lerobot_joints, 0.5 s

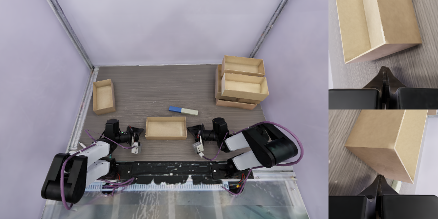R joints 20 86 6 43 -49 -102, 222 -106 29, 22 89 -39, 39 28 88, 0. L joints -8 65 7 10 51 101, 217 162 33, 31 -83 -46, -60 21 -77, 0. Camera -113 16 856, 49 2 -87, 0 -100 -3
{"right_j1.pos": 20.5, "right_j2.pos": 85.8, "right_j3.pos": 6.0, "right_j4.pos": 43.0, "right_j5.pos": -48.6, "right_j6.pos": -102.0, "right_grip.pos": 0, "left_j1.pos": -7.8, "left_j2.pos": 64.7, "left_j3.pos": 6.8, "left_j4.pos": 10.3, "left_j5.pos": 51.1, "left_j6.pos": 101.3, "left_grip.pos": 0}

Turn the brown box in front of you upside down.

{"right_j1.pos": 20.5, "right_j2.pos": 85.9, "right_j3.pos": 6.0, "right_j4.pos": 43.0, "right_j5.pos": -48.6, "right_j6.pos": -102.0, "right_grip.pos": 0, "left_j1.pos": -8.4, "left_j2.pos": 64.2, "left_j3.pos": 5.4, "left_j4.pos": 14.9, "left_j5.pos": 49.9, "left_j6.pos": 99.3, "left_grip.pos": 0}
